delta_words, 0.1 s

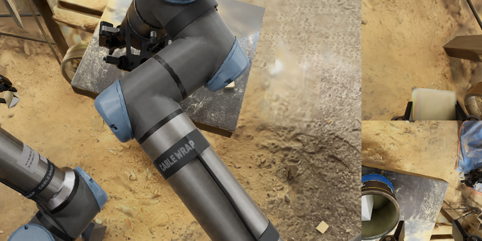R -89 689 327, -33 94 8, -94 -34 3, 63. L -561 1202 400, 35 92 18, 66 -38 65, 52. Camera 1586, 4 97 25, 100 -4 0

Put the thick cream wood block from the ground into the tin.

R right 0 tipaway 0 close 1 L right 46 up 96 near 21 tipnear 5 ccw 9 tipright 8 close 40
